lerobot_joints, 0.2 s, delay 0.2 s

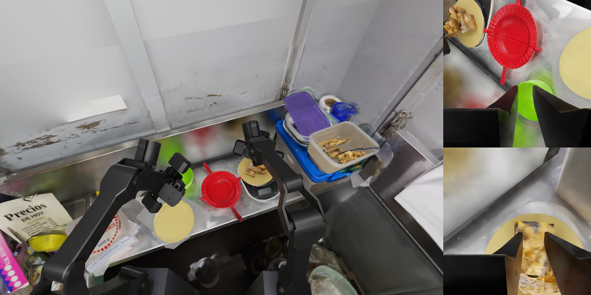R joints 14 111 84 -33 18 29, 476 -167 104, 54 -18 -82, -34 -94 -1, 19. L joints -13 73 68 -56 16 116, 285 117 197, 38 -37 -85, -62 57 -53, 15. Camera -44 -46 814, 62 4 -79, 3 -100 -3
{"right_j1.pos": 13.7, "right_j2.pos": 110.8, "right_j3.pos": 84.2, "right_j4.pos": -33.0, "right_j5.pos": 18.1, "right_j6.pos": 29.1, "right_grip.pos": 23, "left_j1.pos": -12.7, "left_j2.pos": 72.9, "left_j3.pos": 67.5, "left_j4.pos": -56.4, "left_j5.pos": 16.2, "left_j6.pos": 116.1, "left_grip.pos": 17}

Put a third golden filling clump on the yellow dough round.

{"right_j1.pos": 13.7, "right_j2.pos": 111.5, "right_j3.pos": 81.9, "right_j4.pos": -30.2, "right_j5.pos": 18.1, "right_j6.pos": 29.0, "right_grip.pos": 15, "left_j1.pos": -12.7, "left_j2.pos": 72.9, "left_j3.pos": 67.5, "left_j4.pos": -56.4, "left_j5.pos": 16.2, "left_j6.pos": 116.1, "left_grip.pos": 20}
